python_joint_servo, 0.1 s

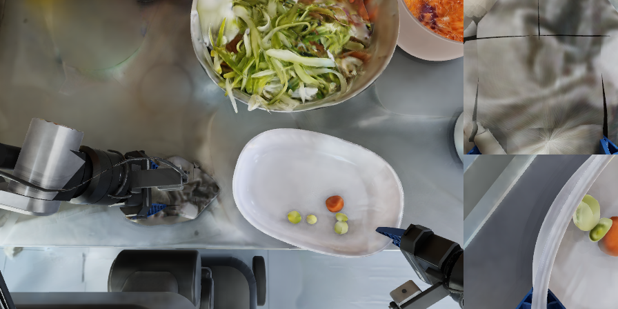R joints 70 -76 -33 -96 42 -53 -101, 139 -479 60, 33 42 -85, 61 59 52, 3. L joints 100 179 91 -124 -119 -54 -113, 223 -32 27, 1 -37 -93, -99 -11 3, 66. Camera 159 -200 706, 20 2 -98, 1 -100 -2
right.servo_j([1.220, -1.332, -0.568, -1.682, 0.734, -0.931, -1.756])
right.gripper.move(0.003)
left.servo_j([1.748, 3.117, 1.581, -2.163, -2.077, -0.950, -1.969])
left.gripper.move(0.066)

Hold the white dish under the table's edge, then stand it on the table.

right.servo_j([1.206, -1.370, -0.563, -1.706, 0.719, -0.889, -1.729])
right.gripper.move(0.000)
left.gripper.move(0.063)
